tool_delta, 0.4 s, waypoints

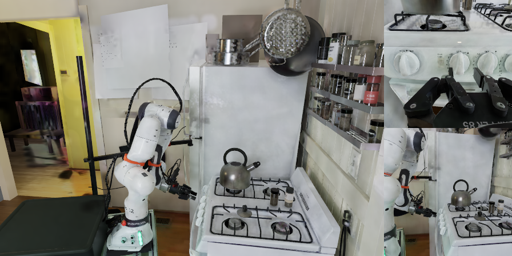R 16 834 1364, 93 34 -14, -15 -1 -99, 44. Camera 795, 0 28 96, 100 0 0

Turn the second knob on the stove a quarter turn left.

R500499537500500500499
